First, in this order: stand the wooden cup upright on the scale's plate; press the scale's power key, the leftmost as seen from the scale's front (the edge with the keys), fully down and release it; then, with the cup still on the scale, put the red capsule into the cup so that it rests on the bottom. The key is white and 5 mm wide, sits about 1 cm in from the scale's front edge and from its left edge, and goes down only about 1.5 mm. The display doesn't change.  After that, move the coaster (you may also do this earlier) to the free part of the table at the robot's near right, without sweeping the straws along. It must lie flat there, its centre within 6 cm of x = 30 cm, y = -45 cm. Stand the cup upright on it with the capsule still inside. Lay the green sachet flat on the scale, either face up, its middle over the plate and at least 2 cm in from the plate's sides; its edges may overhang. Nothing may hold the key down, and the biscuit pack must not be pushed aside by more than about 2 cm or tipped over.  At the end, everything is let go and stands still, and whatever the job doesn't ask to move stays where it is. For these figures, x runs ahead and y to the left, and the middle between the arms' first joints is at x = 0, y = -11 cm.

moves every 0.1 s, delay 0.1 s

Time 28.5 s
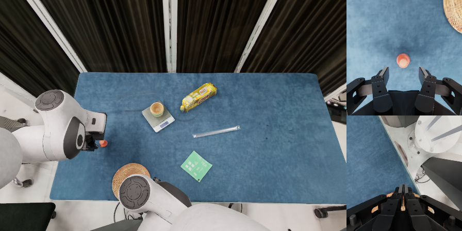C567 R478702259499600500451500413001e538549223 L422697311500600500499500400052e429550233

R503502499
R501501498
R500501498
hold
hold
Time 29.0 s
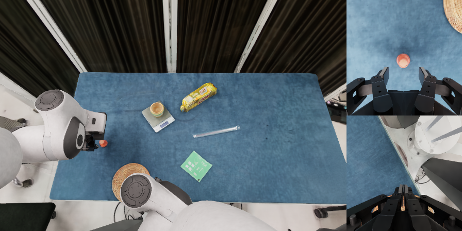C567 R479703258500600499451499413001e538549223 L422697311500600500499500400052e429550233

hold
hold
L501511501
L502523503
L503528503
L503529502
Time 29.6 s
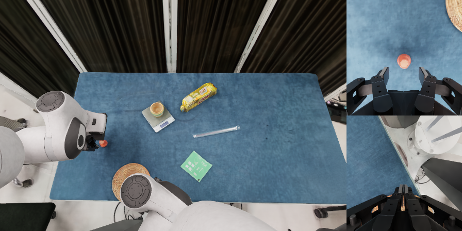C567 R479703258499600499452499413001e538549223 L422701311500600500499500400052e429551237

L504523503
L504517504
L504509504
L503504503
L503501502500500500460
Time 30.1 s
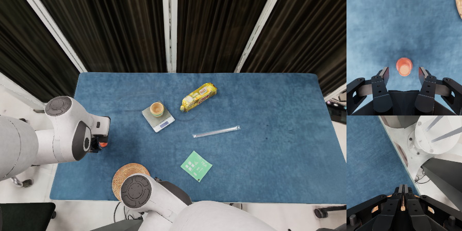C567 R479703258499600499452499413001e538549223 L422707312500600499499499400052e429554243

L503500501500500500460
L503500501500500500460
L503500500500500500460
L503500500500500500469
L503500500500500500478
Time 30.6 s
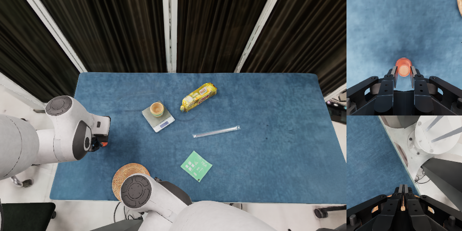C567 R479703258499600499451499413001e538549223 L423706312500600500499500400021e429554244

L502500500500500500479
L501500500500500500479
L500500500500500500479
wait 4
L500492500
L500485500
L500468499
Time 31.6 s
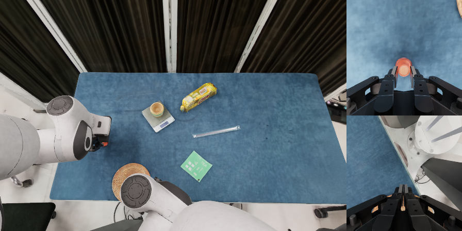C567 R479703258499600499451499413001e538549223 L423706313500600500498500400021e429553241

L500451498
L500455496
L499465495
L498479492
L498490490
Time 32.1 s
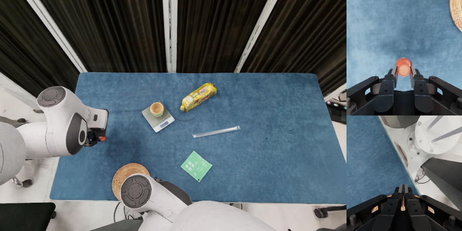C567 R479703258499600499451499413001e538549223 L424695315501600502498502400021e429550234

L498496489
L497497489
L497496491
L497495494
L498495496
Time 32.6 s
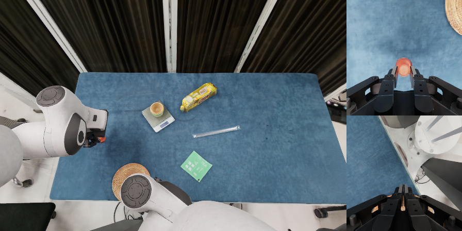C567 R479703258499600499451499413001e538549223 L423695313500600499499499400021e429550232

L499497498
hold
hold
L501502501
L501502502
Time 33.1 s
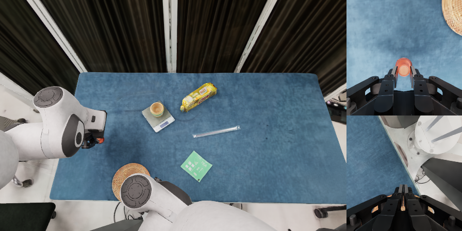C567 R479703258499600499451499413001e538549223 L423694312500600499499499400021e429549231

L500502502
L500502502
L499501502
L500501502
L500501502
L500501502
L500501502
L500501502
L500501502
L500501502
L500501502
L500501502
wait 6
L505479503
L511459506
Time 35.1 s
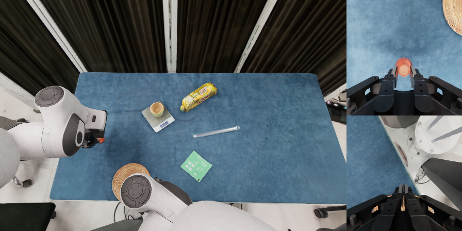C567 R479703258499600499451499413001e538549223 L424693313500600499499499400021e429549230

L523457512
L534461516
L539472516
L542485516
L542493517
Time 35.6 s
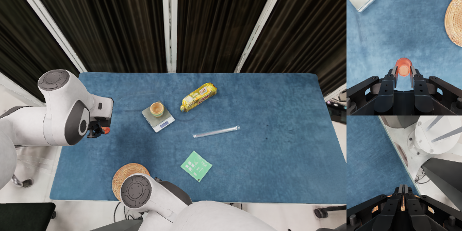C567 R479703258499600499451499413001e538549223 L436682320500600501498501400021e431548227

L541498519
L541501522
L542502524
L542503524
L542502525
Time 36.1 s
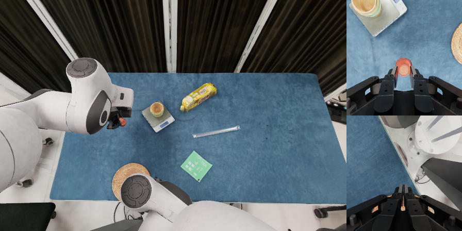C567 R479703258499600499451499413001e538549223 L452681328500600502498502400021e435550233

L542502525
L541502525
L541502525
L540502524
L537502523
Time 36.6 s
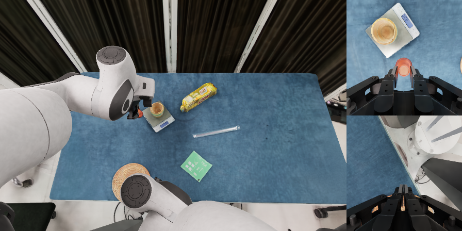C567 R479703258499600499451499413001e538549223 L467681337501600501498501400021e438553242

L529501518
L523504515
L518506512
L516507510
L514507508
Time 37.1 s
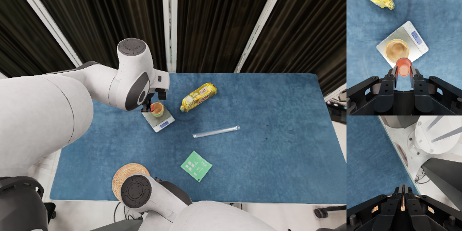C567 R479703258499600499451499413001e538549223 L476683343500600501499501400021e441557248

L512506506
L511505505
L509503504
L509503504
L509503504
